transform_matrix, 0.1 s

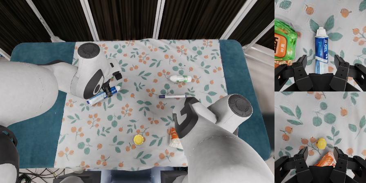R 286 -322 79, 1 0 -100, -91 -42 0, 56. L 467 114 75, 0 0 -100, -89 -46 0, 60. Camera 157 -37 853, 35 0 -94, 0 -100 0
right matrix: 0.416 -0.909 0.006 0.286 -0.909 -0.416 -0.004 -0.322 0.006 -0.004 -1.000 0.079; gripper: 0.056
left matrix: 0.456 -0.890 0.003 0.467 -0.890 -0.456 0.004 0.114 -0.002 -0.005 -1.000 0.075; gripper: 0.060

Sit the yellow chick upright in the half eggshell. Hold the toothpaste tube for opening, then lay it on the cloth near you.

right matrix: 0.414 -0.910 0.002 0.284 -0.910 -0.414 0.000 -0.322 0.001 -0.002 -1.000 0.064
left matrix: 0.463 -0.886 0.001 0.463 -0.886 -0.463 0.001 0.114 0.000 -0.001 -1.000 0.049
